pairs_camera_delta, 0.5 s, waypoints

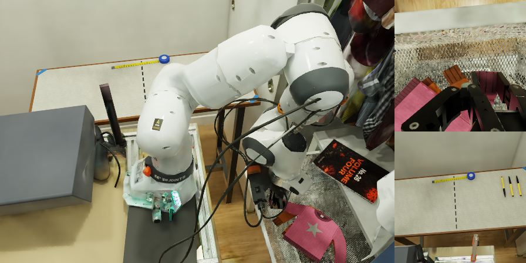R 259 243 1193, -1 65 76, -7 -76 65, 27. Camera 932, 0 -65 -76

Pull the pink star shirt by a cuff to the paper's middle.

position x=+0 y=-131 z=-152 rotation rx=+0.0 ry=-7.7 rz=-9.0 grip=-27
